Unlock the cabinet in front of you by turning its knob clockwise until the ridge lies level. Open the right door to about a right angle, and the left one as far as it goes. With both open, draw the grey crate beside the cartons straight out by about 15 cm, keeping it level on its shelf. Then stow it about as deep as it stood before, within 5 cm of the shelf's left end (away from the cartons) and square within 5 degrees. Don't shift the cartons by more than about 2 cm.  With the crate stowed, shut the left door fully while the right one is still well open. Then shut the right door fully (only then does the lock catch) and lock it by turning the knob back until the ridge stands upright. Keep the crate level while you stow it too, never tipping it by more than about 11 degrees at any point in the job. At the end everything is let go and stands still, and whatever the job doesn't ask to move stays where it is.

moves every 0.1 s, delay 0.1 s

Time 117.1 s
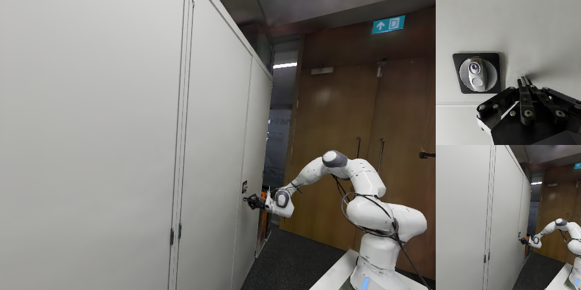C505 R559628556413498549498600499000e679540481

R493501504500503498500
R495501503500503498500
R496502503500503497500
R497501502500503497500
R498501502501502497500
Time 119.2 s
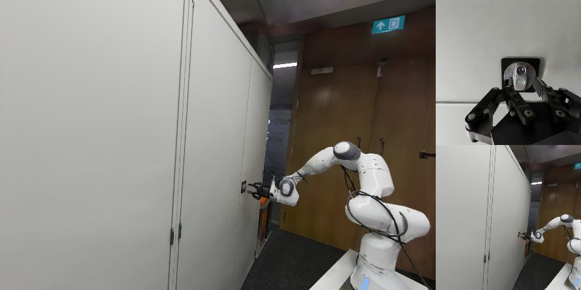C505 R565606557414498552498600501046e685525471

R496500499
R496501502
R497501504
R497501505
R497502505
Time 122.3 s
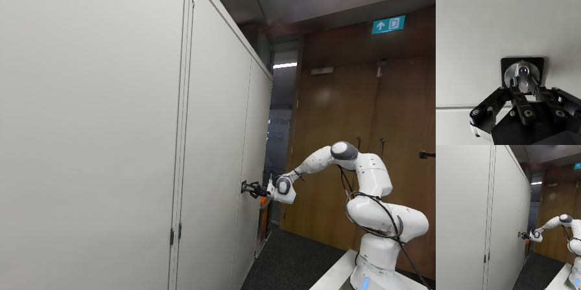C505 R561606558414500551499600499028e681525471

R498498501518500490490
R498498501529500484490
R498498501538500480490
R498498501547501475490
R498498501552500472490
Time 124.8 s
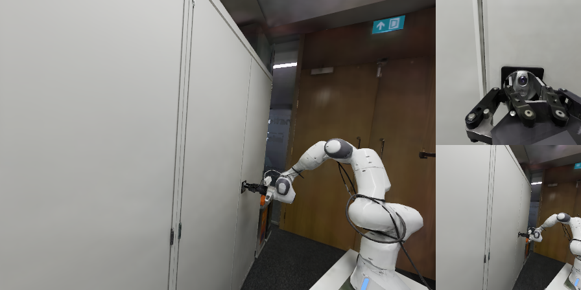C505 R561601559414496552552496586046e668518463

R532516479496500496500
R539513474496499496507
R541509470495499496508
R542506467495498495505
R534508470494497495500
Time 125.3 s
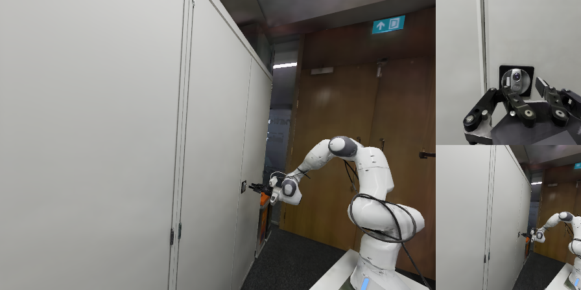C505 R571600555416494553554495584054e670513458

R529508471494497495507
R525508472494496496507
R523510474494496496500
R521512476494496496500
R519513479494497496500
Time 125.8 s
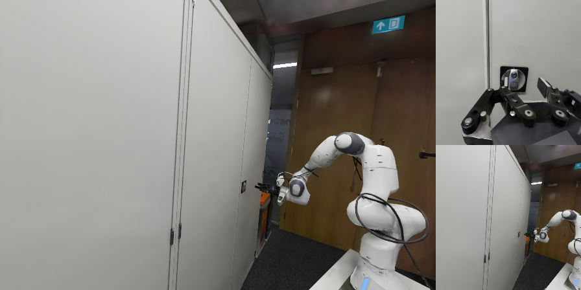C505 R580597549416495554554495584061e672508450

R515513481494497496500
R513514482494496496500
R512514483493496497500
R513514484493496497500
R513515484493497497500
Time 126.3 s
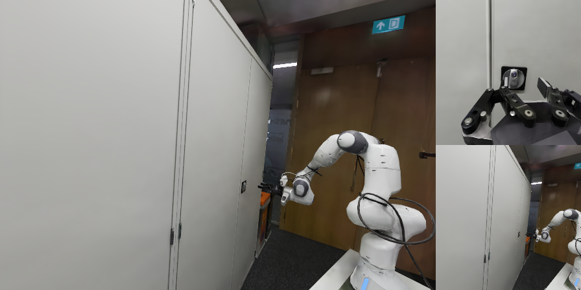C505 R584595546416495554554494584061e672505446

R510515486494497496500
R507516487494497496500
R505516489494497496500
R504517490494497496500
R504517490494497497500
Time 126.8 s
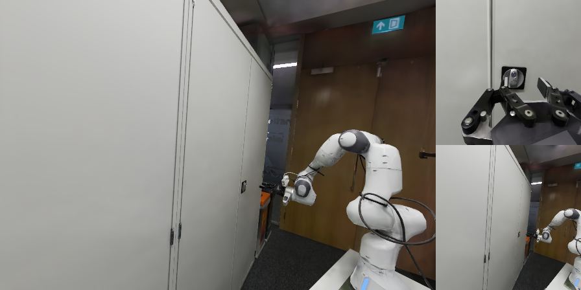C505 R586595545416495554554494584061e672504443

R504517491493497497500
R504516493494497497500
R502512496496498497500
R500507499498499497500
R499503500
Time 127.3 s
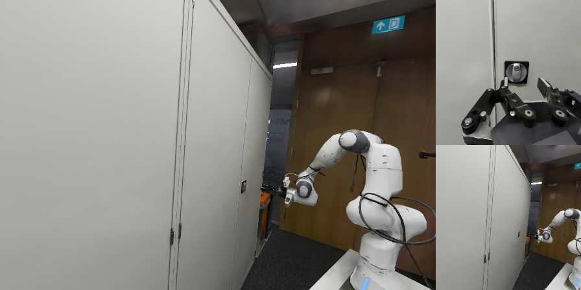C505 R587599542414499551551497586061e673504443

R498501501
R499499502
R499498502
R499498503
R499498502
R499499502
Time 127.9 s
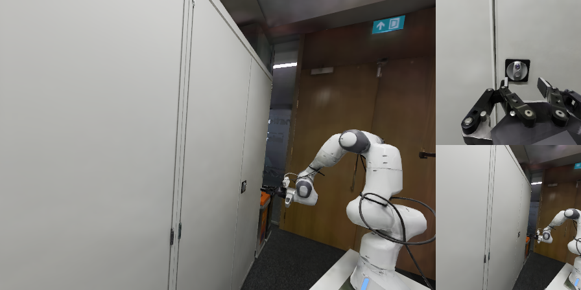C505 R587599542414501551551497586061e673504443

hold
hold
hold
hold
hold
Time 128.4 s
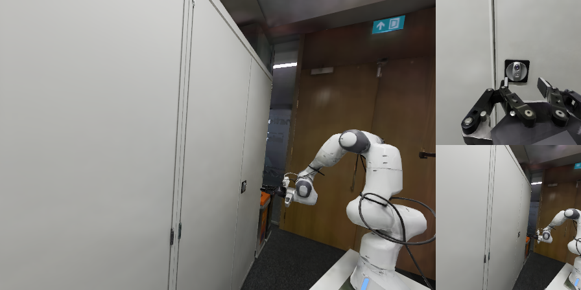C505 R587599543414500551551497586061e673504443

hold
hold
hold
hold
hold
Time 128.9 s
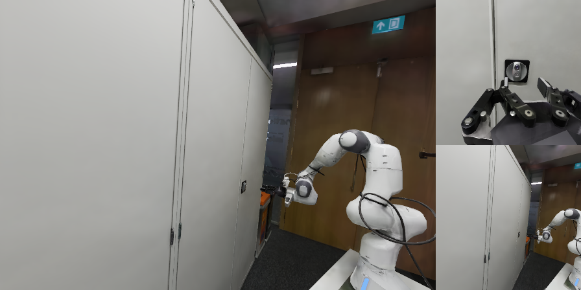C505 R587599543414500551551497586061e673504443

hold
hold
hold
hold
hold
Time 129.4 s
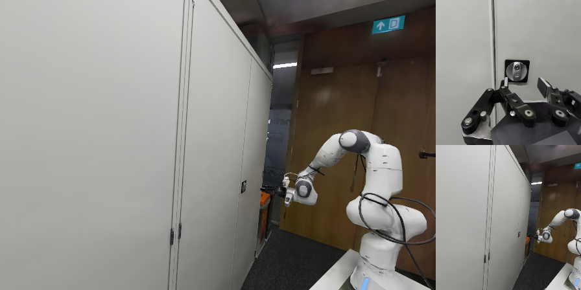C505 R587599543414501551551497586061e673504443

done
